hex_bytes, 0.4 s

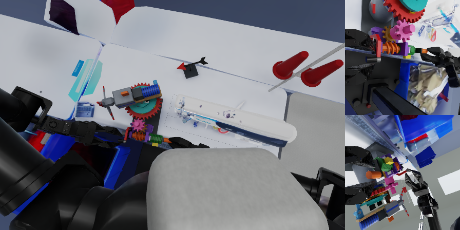R -7 734 34, -92 10 38, 7 -91 41, 31. L -229 726 43, 71 69 -15, -15 -5 -99, 27. Camera 863, 0 98 20, 100 0 0

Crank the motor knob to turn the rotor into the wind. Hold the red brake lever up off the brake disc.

802801743800800800A768017FE73C800800800B14
